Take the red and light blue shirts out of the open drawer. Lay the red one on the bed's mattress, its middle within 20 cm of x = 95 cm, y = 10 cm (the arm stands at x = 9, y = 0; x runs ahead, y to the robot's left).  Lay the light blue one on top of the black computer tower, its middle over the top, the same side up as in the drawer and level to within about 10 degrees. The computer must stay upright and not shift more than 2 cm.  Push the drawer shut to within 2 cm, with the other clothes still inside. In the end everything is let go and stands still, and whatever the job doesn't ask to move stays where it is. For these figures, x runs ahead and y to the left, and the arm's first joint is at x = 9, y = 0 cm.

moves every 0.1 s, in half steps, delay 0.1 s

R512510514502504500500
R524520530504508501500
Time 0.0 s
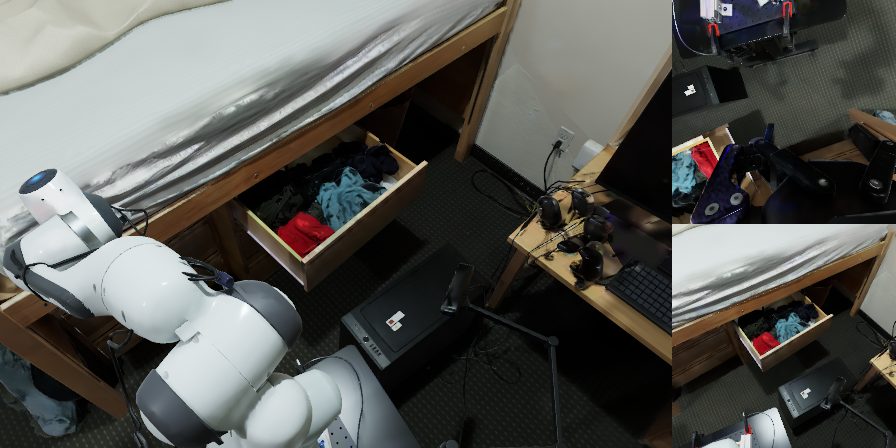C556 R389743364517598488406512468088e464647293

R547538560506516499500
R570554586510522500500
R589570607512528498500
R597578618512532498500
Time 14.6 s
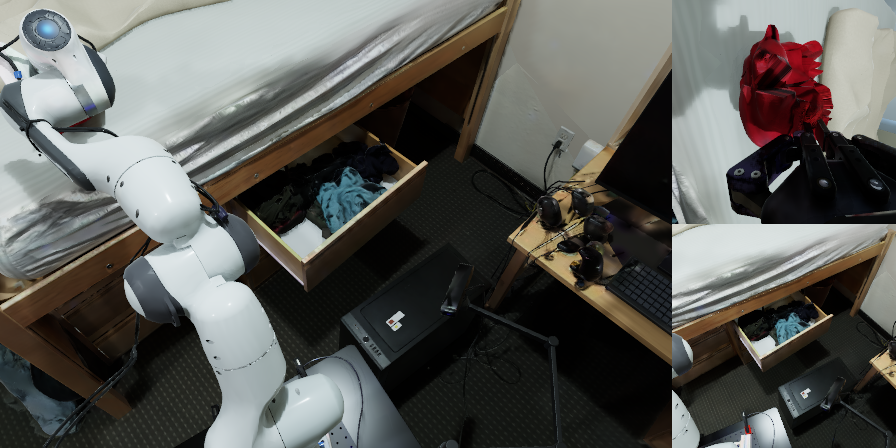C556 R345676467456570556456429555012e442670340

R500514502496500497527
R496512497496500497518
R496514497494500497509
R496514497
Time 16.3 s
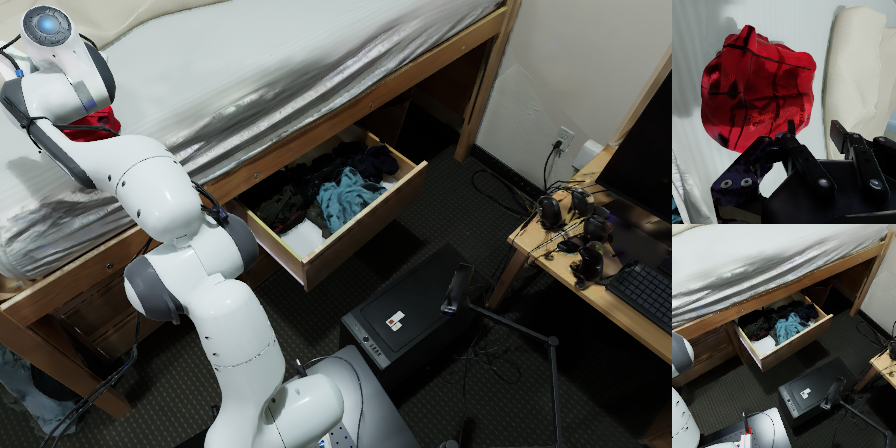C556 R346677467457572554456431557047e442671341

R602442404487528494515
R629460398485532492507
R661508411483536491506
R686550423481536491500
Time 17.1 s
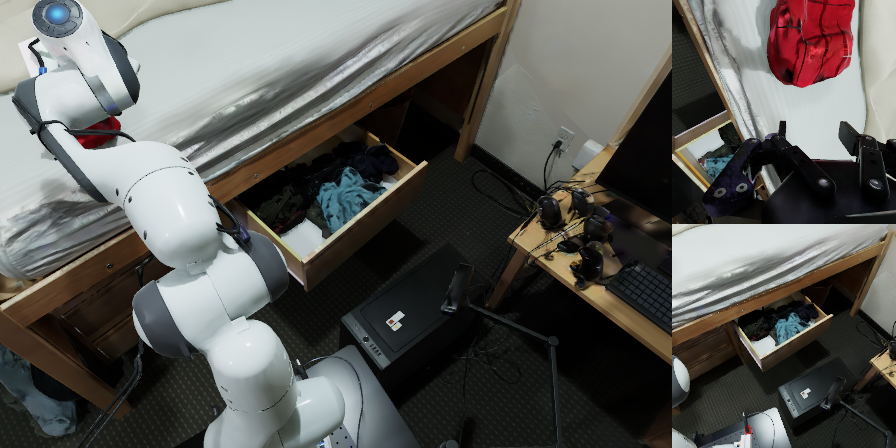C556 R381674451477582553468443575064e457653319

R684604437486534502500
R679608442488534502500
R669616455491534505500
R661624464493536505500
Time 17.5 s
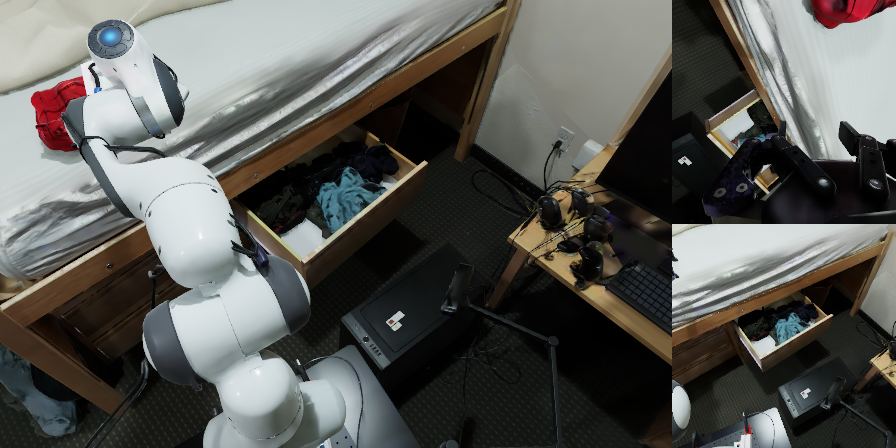C556 R404685447487586549477450583064e464649308

R651632477495536505500
R646638486497536506500
R635644501499536504500
R628646510502534502500
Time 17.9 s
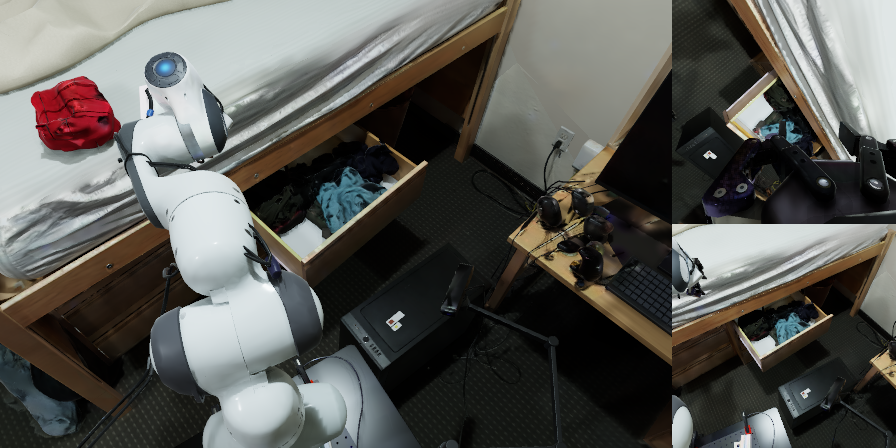C556 R429706446495589545493455589064e468647303

R616650522504534503500
R606654534504534503500
R599658543504534503500
R593660551506532503500
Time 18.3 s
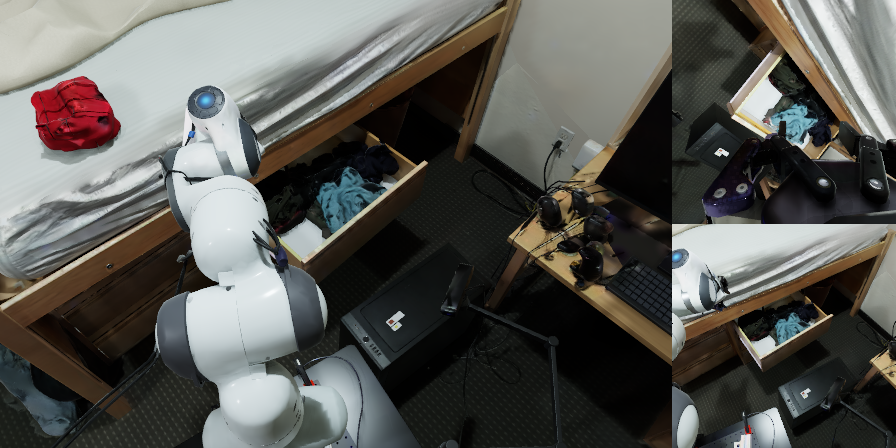C556 R446728451503590544507456589064e469648308

R591660554505532505500
R590658556505532505500
R590656556505532505500
R590654558506532503500
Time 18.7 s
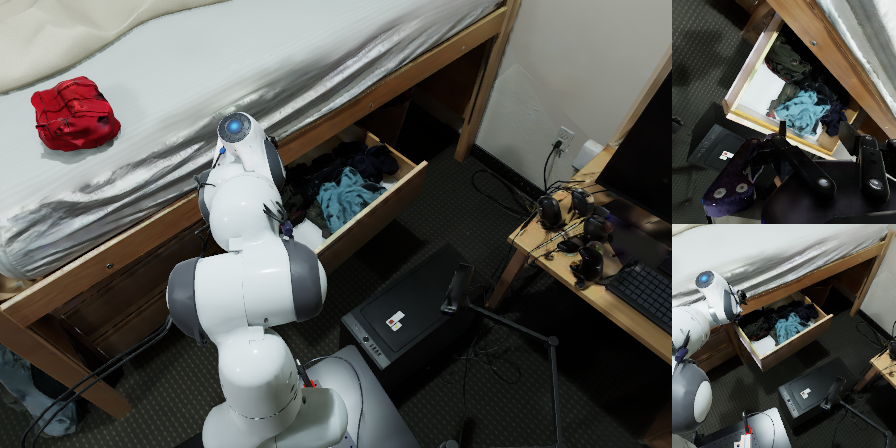C556 R459752459509590543521456587064e469653322

R589650564508532503500
R589650568508532503500
R588650572508532503500
R586652574508532503500
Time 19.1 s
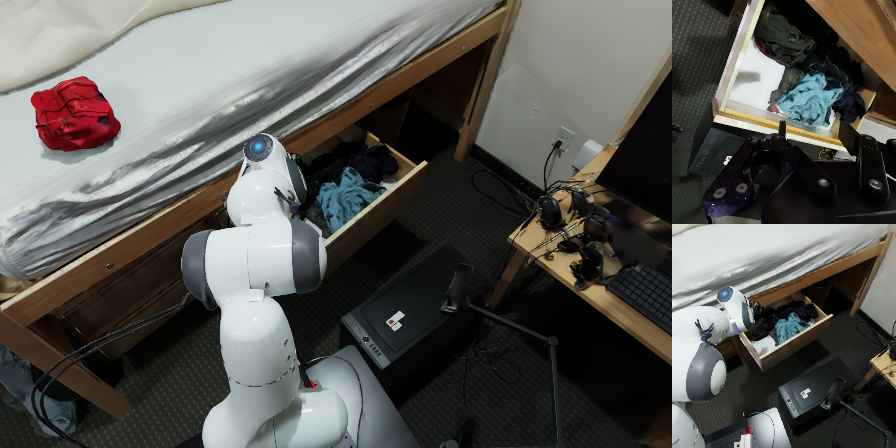C556 R473775466516589542534455583064e468662338

R579646577510530502500
R573642580512528502500
R564632583514526502500
R558626584516526502500
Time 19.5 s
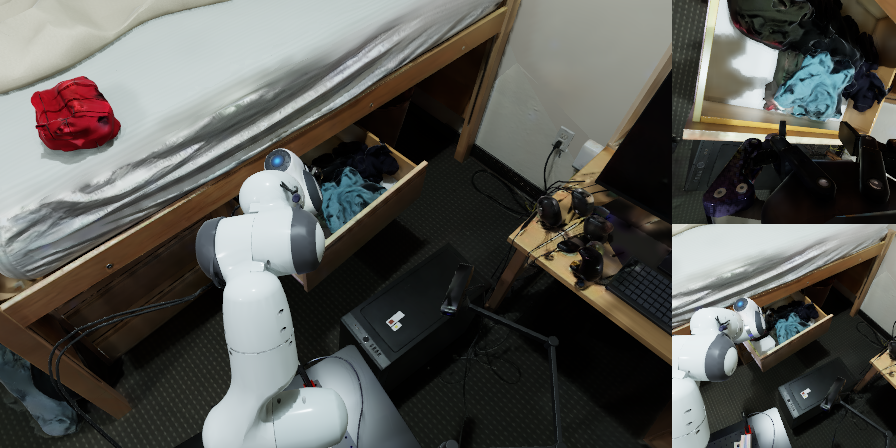C556 R485797475522589540545454577064e467676354

R556620585520524503500
R553616589522524501500
R549612588522522501500
R547606586522522501500
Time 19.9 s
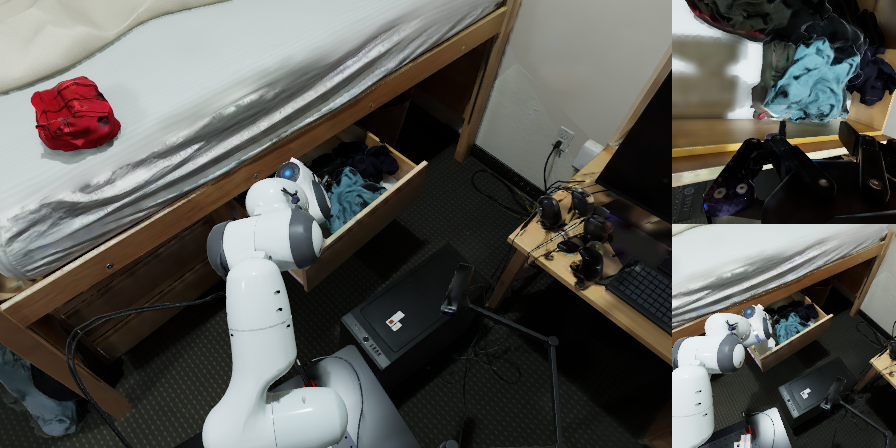C556 R493815485526587542553450569064e466694366

R539584575520518503500
R533564564518514503500e488614526
R523534548516510502500e490576515
R515512533512506500500
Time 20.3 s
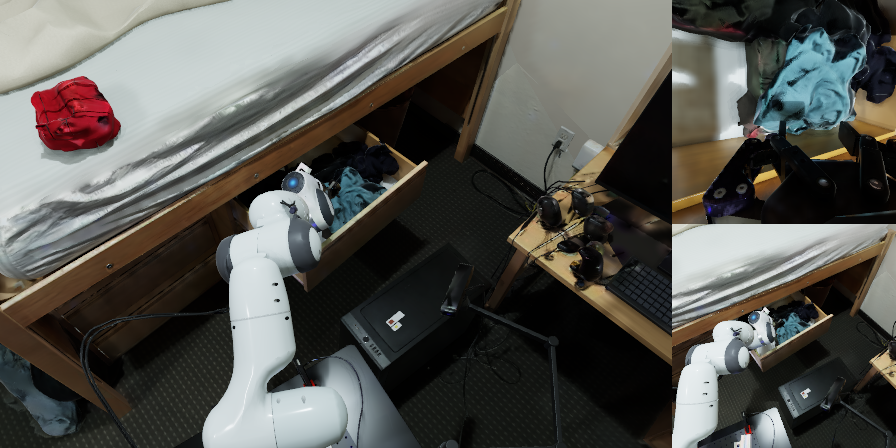C556 R498829493530584545559447561064e465712371

R511498522510502500500
R514490512508502501500
R519488507508504503500
R520490503506504503500
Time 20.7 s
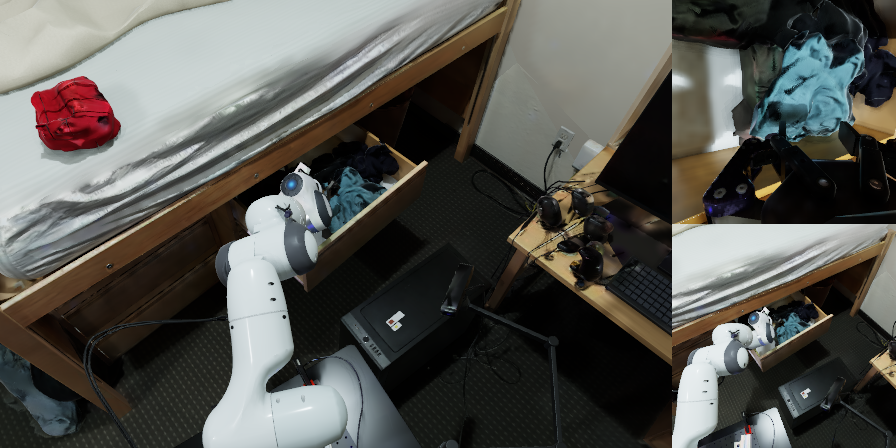C556 R497831496530583547558445560064e464717372

R516494500
R510498500
R505502497
R503502496
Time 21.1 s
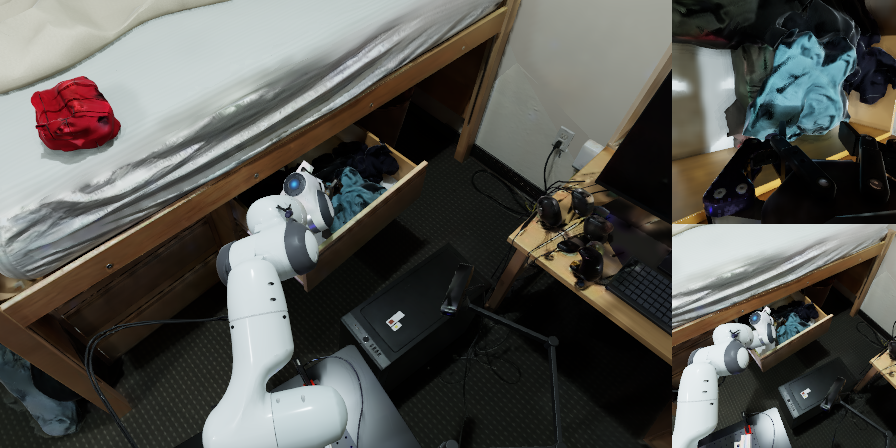C556 R499830497531582548560444558064e464717372

R499502496
R499500496
R497500495
R497500495
R496500497
R496498497
R496498497
R498498498
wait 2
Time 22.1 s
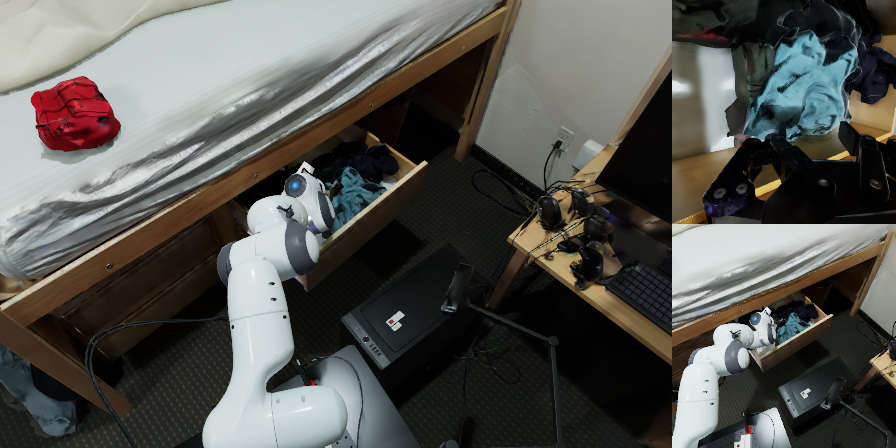C556 R499830497530582548560444558064e464717372

hold
R503514505
R506530513
R513550522
R517568533500502498500
R518576539e517614507
R516576541
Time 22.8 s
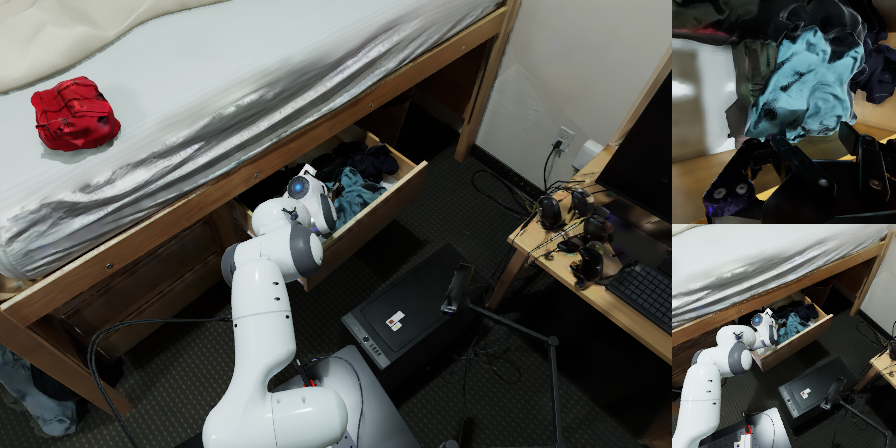C556 R501835497530583548561445558064e466721373

R512568542
R510558542
R510548540501500496493
R510544538501500496493
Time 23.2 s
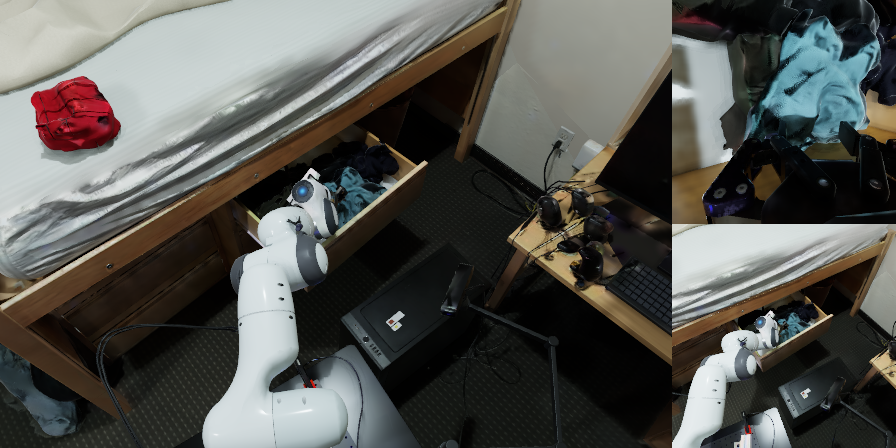C556 R503843500530583547562446557063e469732373

R505534531503500496460
R498526524503498496460
R493520517501498496460
R492516513501498496460
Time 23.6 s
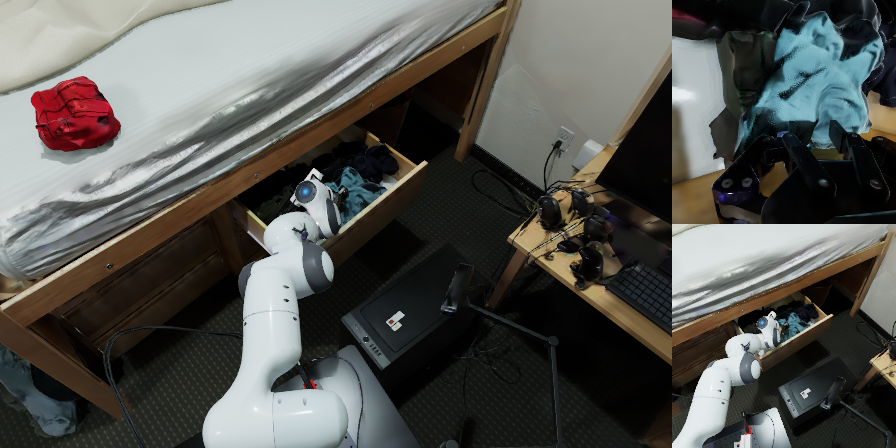C556 R505846503530583548562445556039e472739373

R492514511499500496466
R493516507499500496476
R493516507499500496482
R491514507500500498482
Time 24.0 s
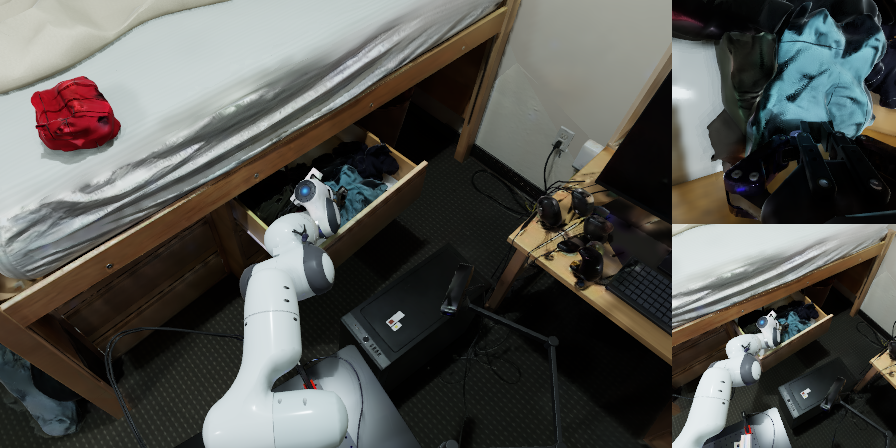C556 R505846504530583548561445557018e472741372

R491510505500500498483
R493504505
R493502503
R493502503
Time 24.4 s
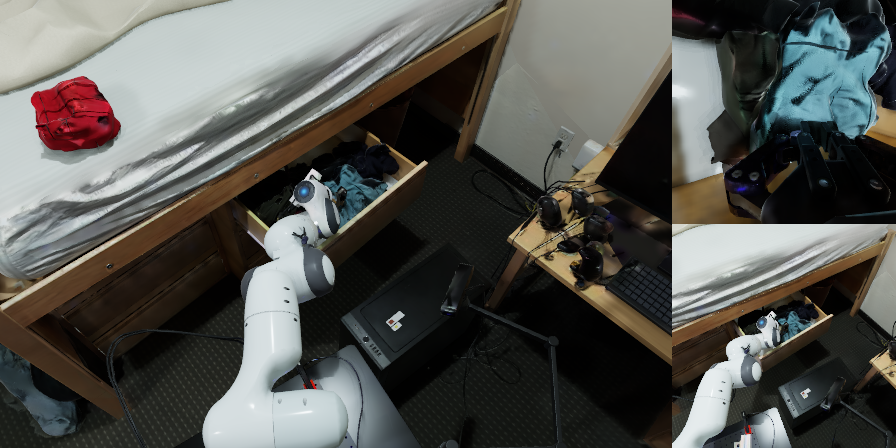C556 R505847504531582547560445557017e472743372

R493502503
R499486506502500502490
R502470510499500504490
R508450513499500506490
R514432516497500508490
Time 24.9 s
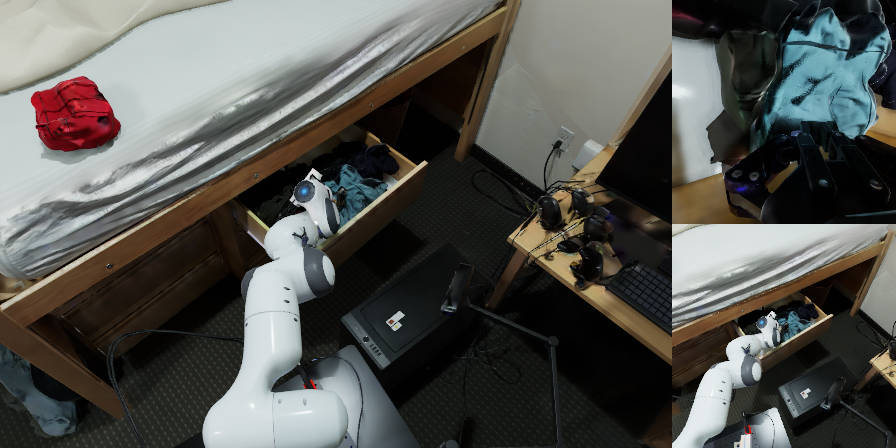C556 R505847504531582547560445557017e473743372

R513414518497498510490
R511400522496498512490
R509380522496496514490
R507366521496496514490
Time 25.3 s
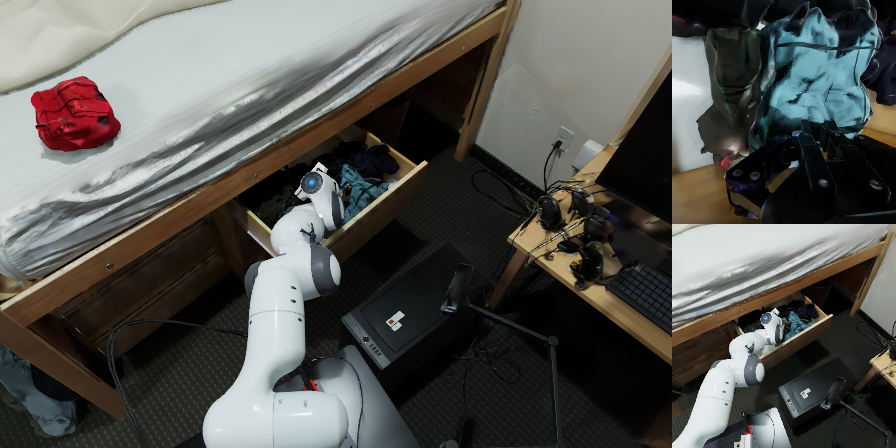C556 R509841505528585545563448558015e476739373

R504358517494496515490
R498358514494496515490
R491378509494496513486
R487398504494496511487
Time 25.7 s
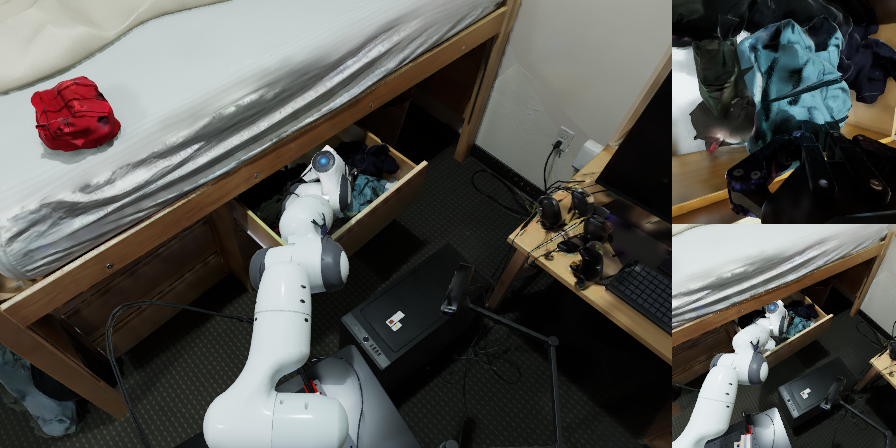C556 R513828508524587543565453560013e480731373

R484430500497496508487
R482452497497496506490
R482464497
R482466497
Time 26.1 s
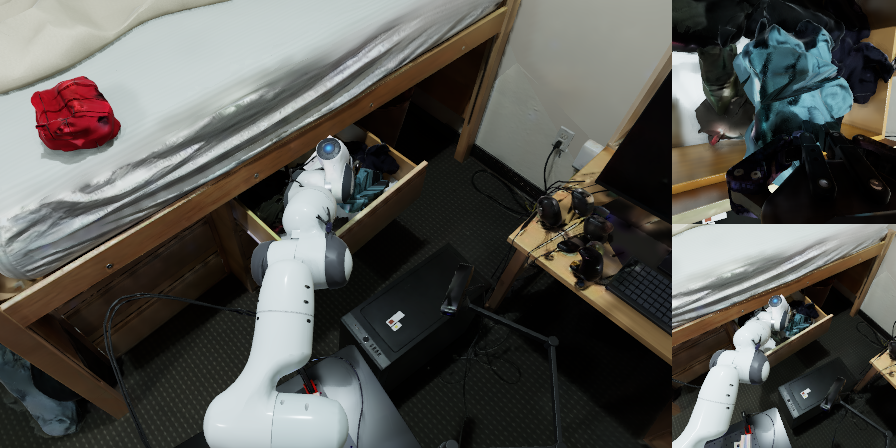C556 R513820509520589540566457562013e481725373

R484462502
R484460502
R486462502
R490470498
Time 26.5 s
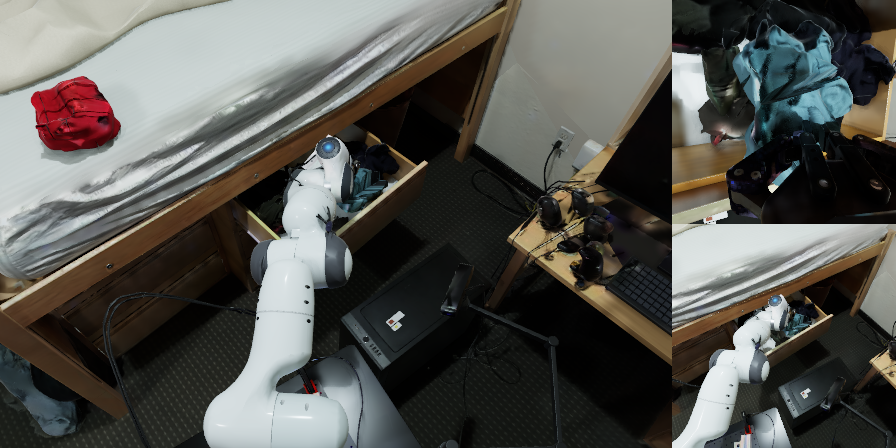C556 R512819509519590540566458562013e481724373

R496482497
R501492496
hold
R502504500
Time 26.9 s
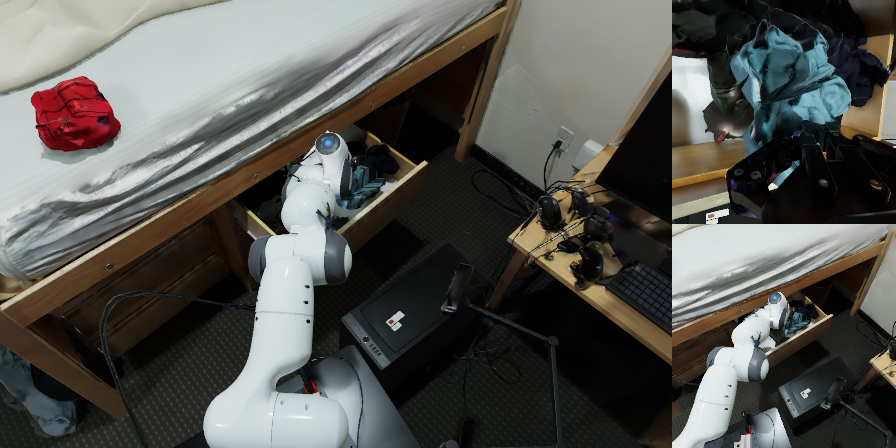C556 R511815508518590540566459563013e481720373

R501504504
R501502506
R501500506
R501500506
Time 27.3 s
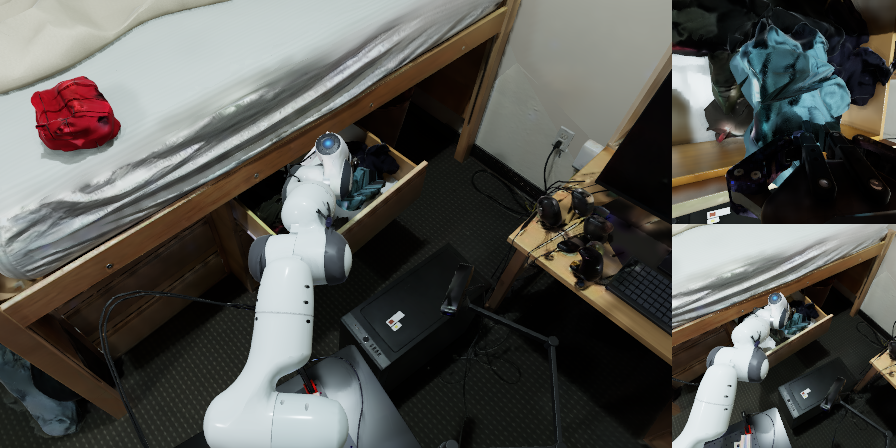C556 R511816508518590540566459563013e481719373

R501500506
R501500506
R501500506
R501500506
R501500506
R501500506
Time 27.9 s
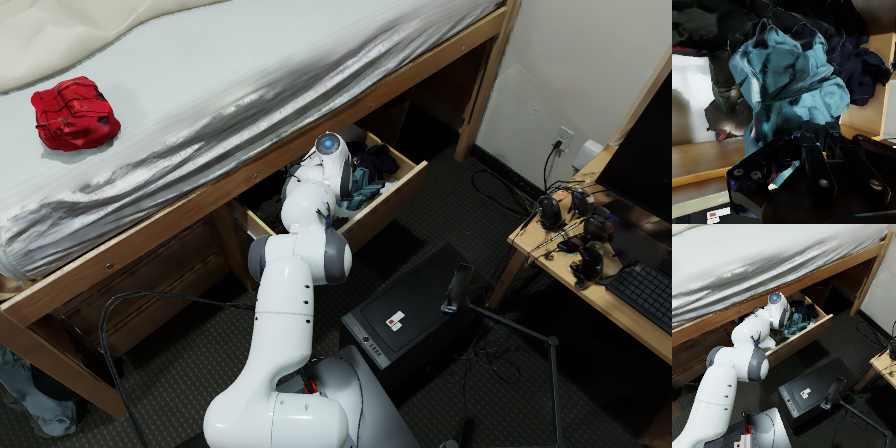C556 R511815508518590540566459563013e481719373

R502480502
R500460498500502502490
R500420490495502505490
R497384479491502509490
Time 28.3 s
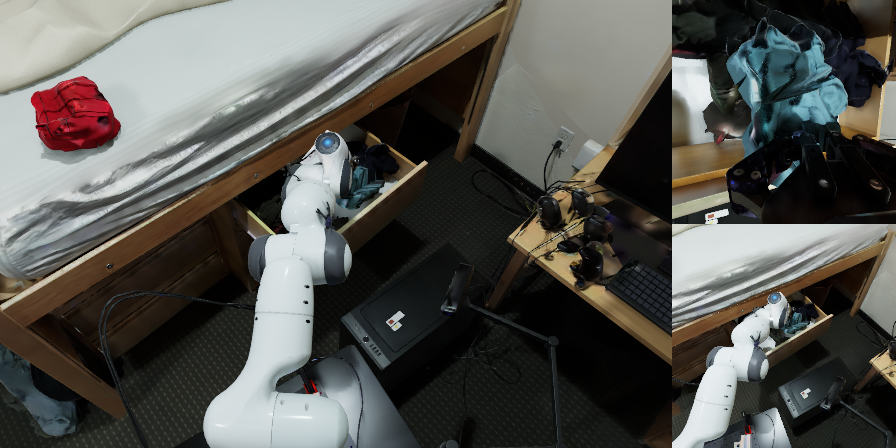C556 R511814509518590541566458562013e481719373

R497356465484502514490
R495342451481500515490
R499342439479500517490
R503350430477500517490
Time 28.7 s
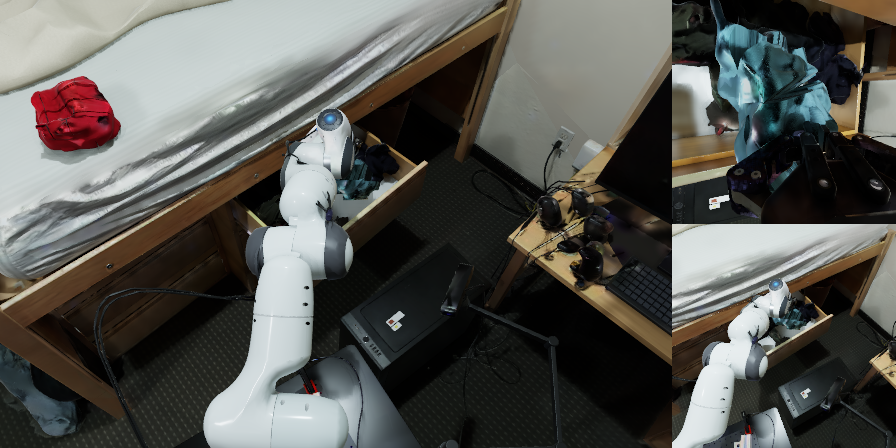C556 R512793510516591539568461562012e481708370

R512360419477500515490
R521366414477500515490
R539382403478502513490
R555394395478504511490
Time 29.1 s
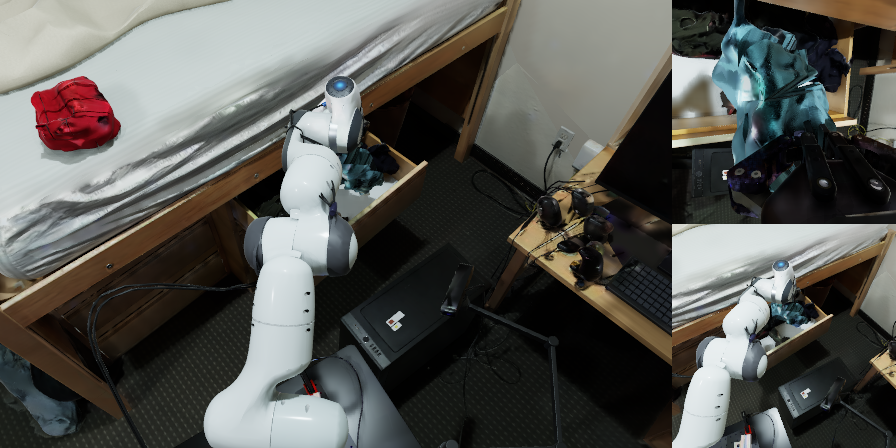C556 R515773504514593533569467564011e483696366

R579430381480506509490
R599462368483508507490
R615500358487510506490
R622524351489512506490
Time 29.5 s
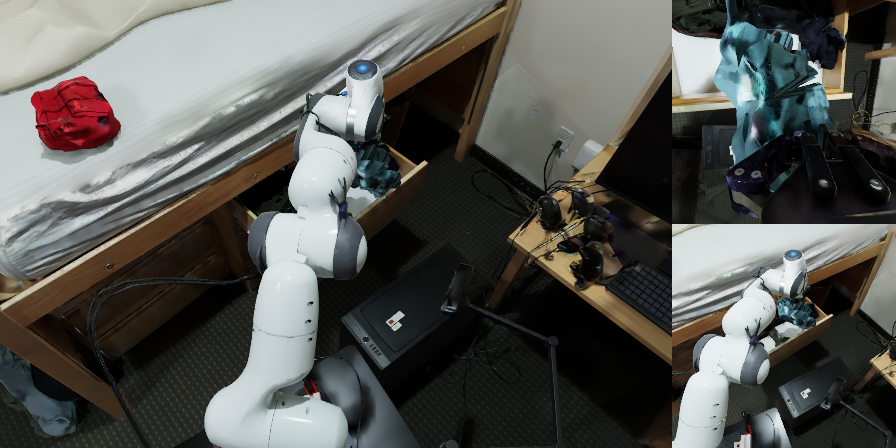C556 R530758491514596525572473563011e487685360

R619542354491512505490
R615550358493512505490
R605566368495514503490
R600580376497514504490
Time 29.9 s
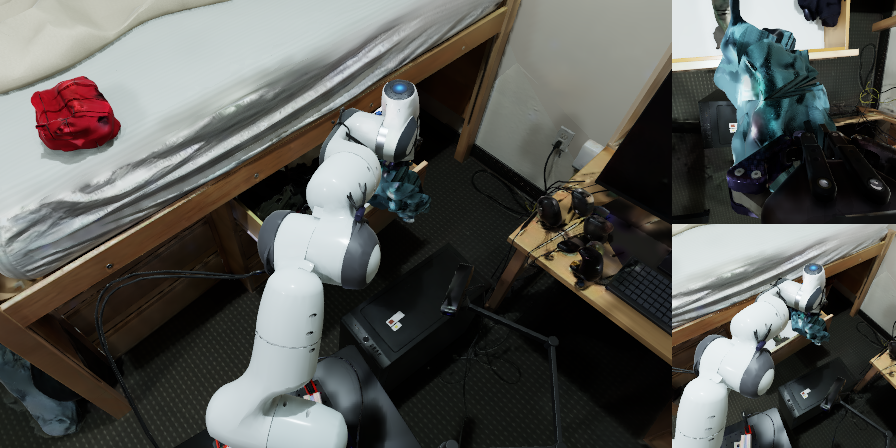C556 R552764474516597520577475559011e493679354

R590600390497514504490
R582616401497514504490
R569634418497514504490
R563650435498512502490
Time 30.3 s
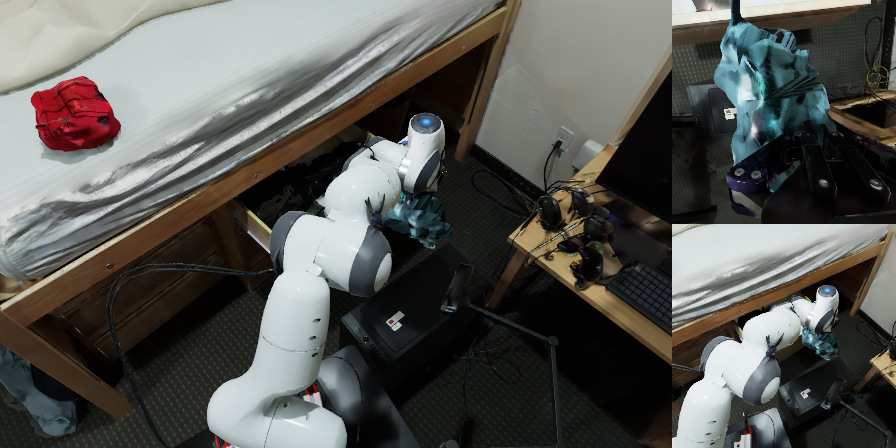C556 R568779459518597518581475553011e498679352

R559662446498512502490
R558668454498512502490
R559668458500514502490
R562664463500514500490e537602538
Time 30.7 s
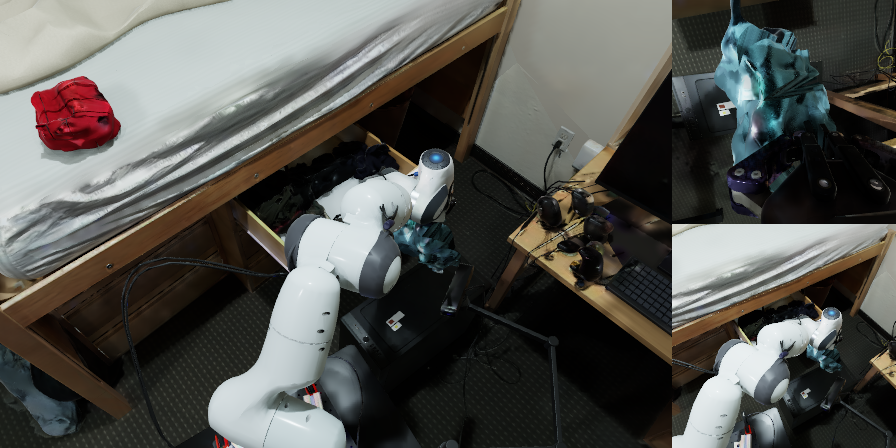C556 R578803451519597515584476548011e503687356

R553650470502512498490e531598535
R544638476505508495490
R525626482507504493490
R513618482510500489490
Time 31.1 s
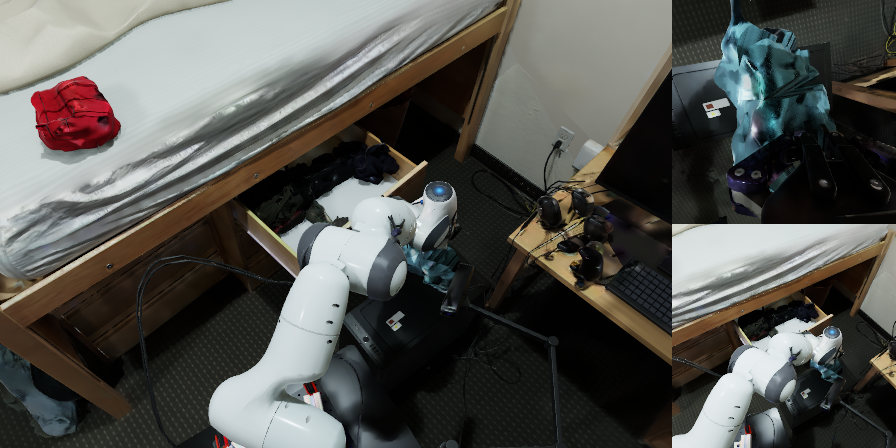C556 R585826445522596515586474543011e507700360

R498608475512498488490
R486604470514498488490
R468594457514498490490
R448596445511498492490
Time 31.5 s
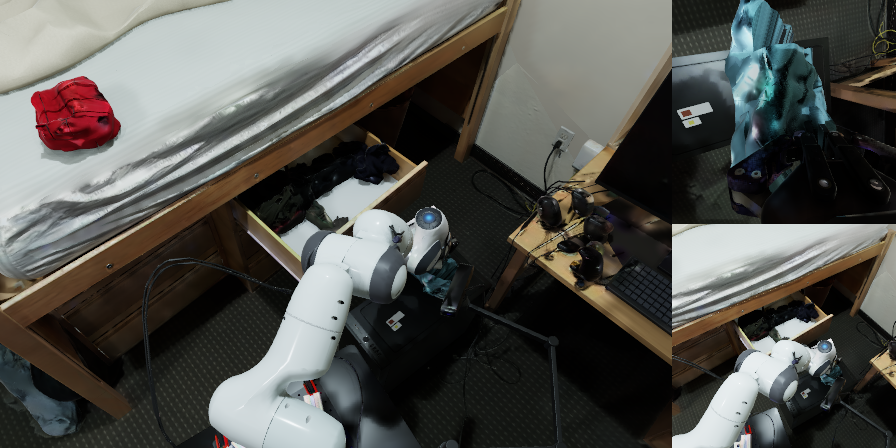C556 R587840443530593522583463541011e508710363

R437598438511498492490
R436598427509498491490
R446590427507500491490
R456582432505500493490
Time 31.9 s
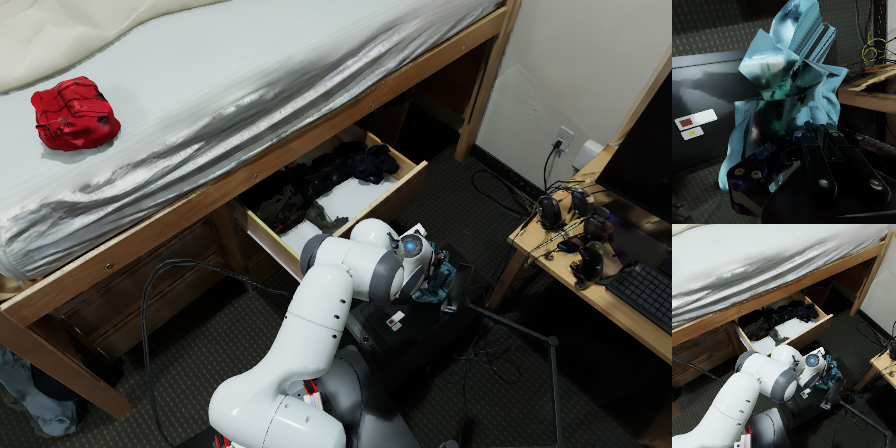C556 R580850439535589529581456539011e507715364

R464572446503500494490
R467564454503500494490
R470562461503502494490
R469564463505502497490
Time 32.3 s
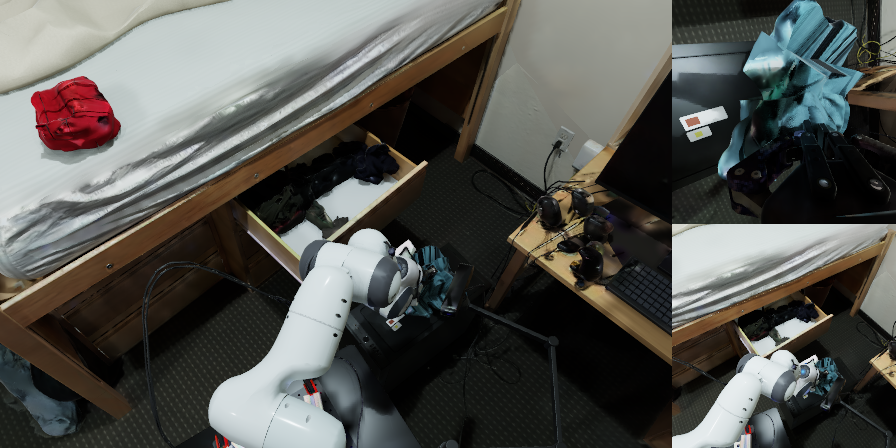C556 R575860433539586533577449539011e507722366

R469564465505502497490
R470564469
R478550474502504500537
R485536481500504502537
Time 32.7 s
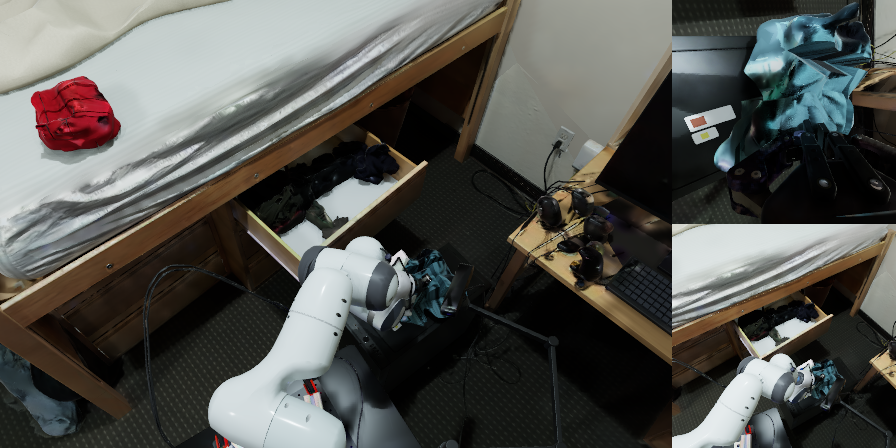C556 R572867429543583537574445538012e506728366

R490526486499506504536
R497516491500506502527
R497512493500506502518
R495512491500504502508
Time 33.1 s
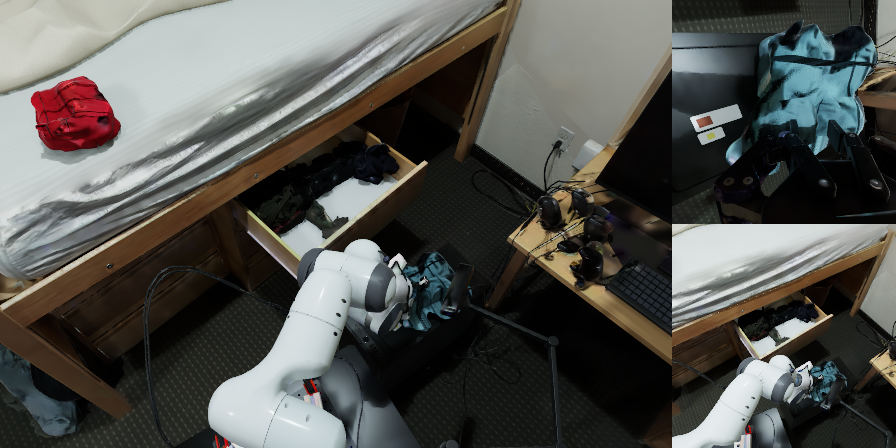C556 R571869428543583537574445538040e505731367

R496512489
R495512491
R495508493
R495508495
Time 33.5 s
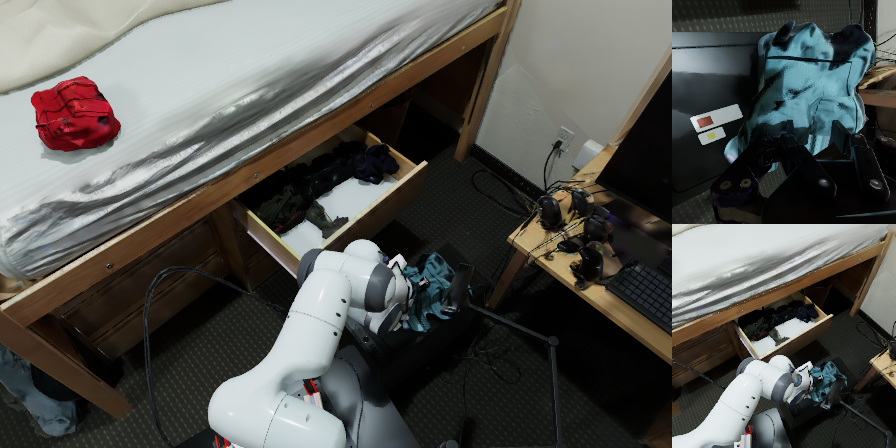C556 R571870428543583536575445537048e505731367

R494508497
R494506497
R494506497
R494506497
R494506497
R496504499
R496504499
R496504499
R496504499
R496502499
hold
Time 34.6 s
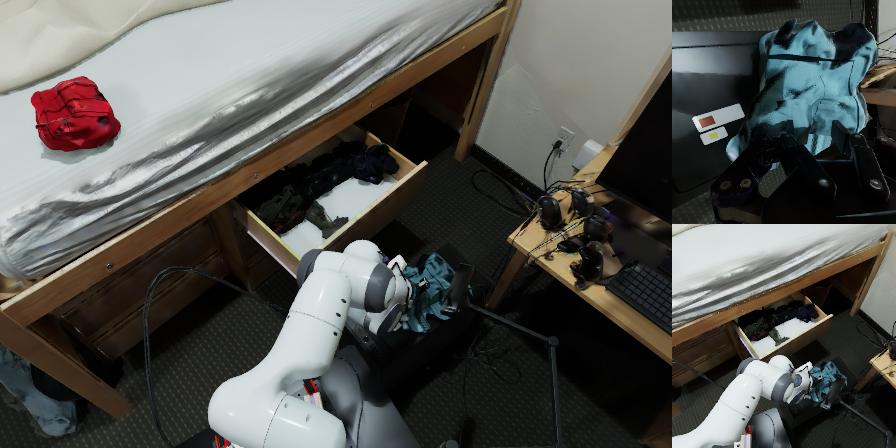C556 R571871427543583536575445537048e505731367

hold
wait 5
R497478495497500506500
R491458491497500510500
R482424485492500515500
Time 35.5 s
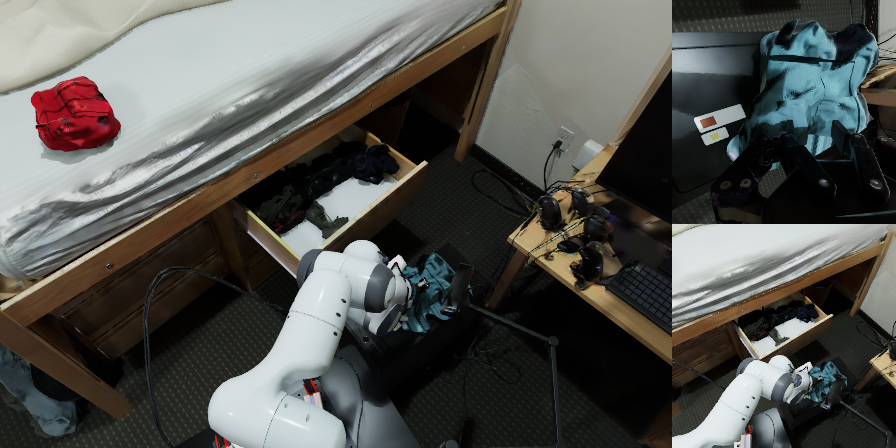C556 R570871427543583536575445537048e505731367

R477390480489498521500
R461366480483478518500
R447354476478458513500
R423370472472424500490
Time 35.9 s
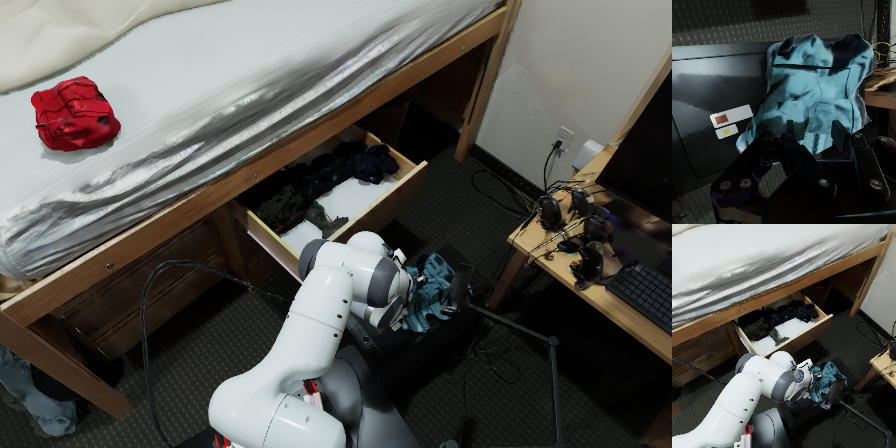C556 R566863428535587533577452542048e506719365

R403390471467398491490
R391412471464382482486
R387428473465374476493
R390434477468372473488
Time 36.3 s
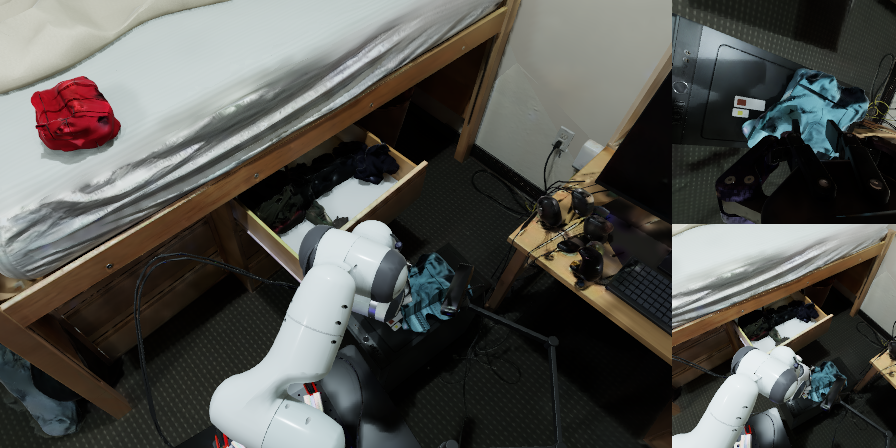C556 R552851427523591534546459579033e507703361

R394438482472370471494
R399442485475370468489
R405444487479368466494
R411450488485368463489
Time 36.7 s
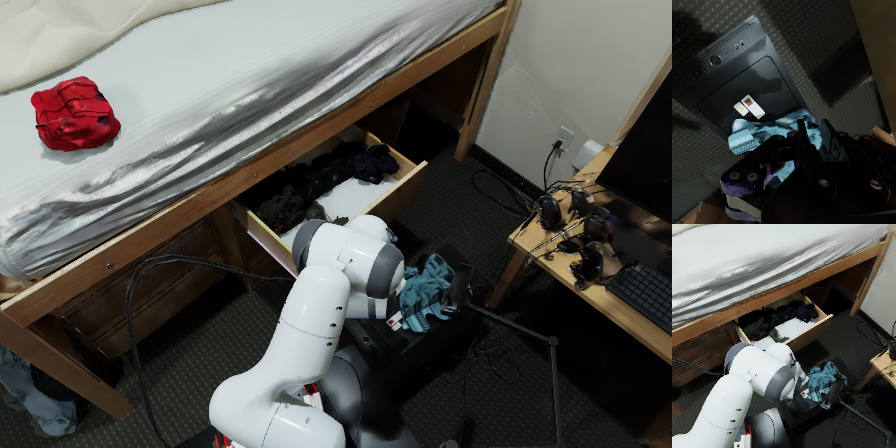C556 R533848427511593534482468593022e505696360

R415454489489368464495
R416460491496368463492
R415464497501366466500
R415470501507366467492e482484497
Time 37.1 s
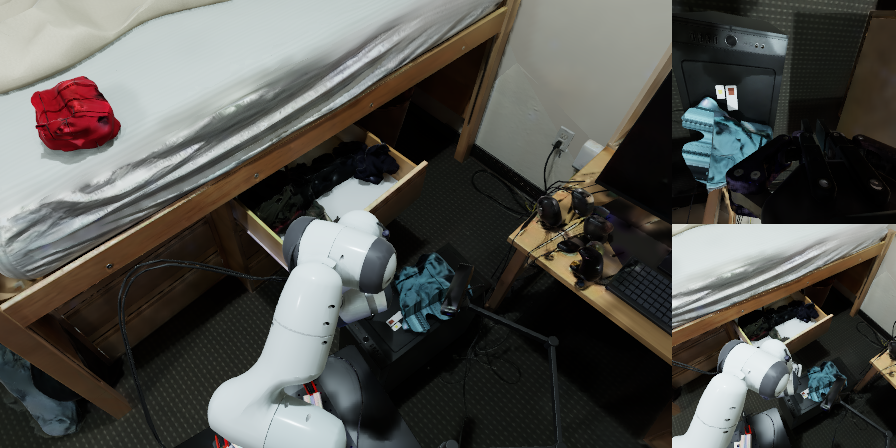C556 R517846427503594533424481562011e501694360

R414474505511364469500
R414478507512364472494
R410482508514362474500
R418484522516376476495
